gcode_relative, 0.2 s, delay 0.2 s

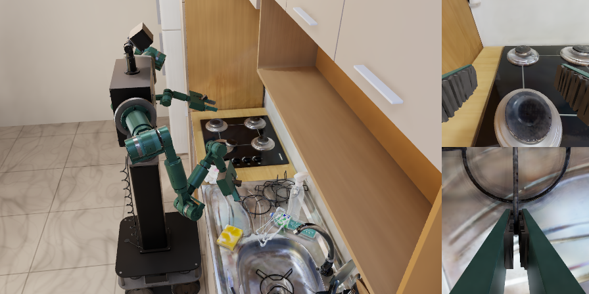R 381 -266 49, 38 -13 -92, -30 -95 1, 5. L 363 481 134, 92 2 -38, 2 -100 -1, 80. Camera 124 -1615 1273, 11 82 -56, 99 -13 0

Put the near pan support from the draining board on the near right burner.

T1 G91 G1 X0.2 Y40.9 Z27.6 A0.7 B1.1 C2.9 S0.0
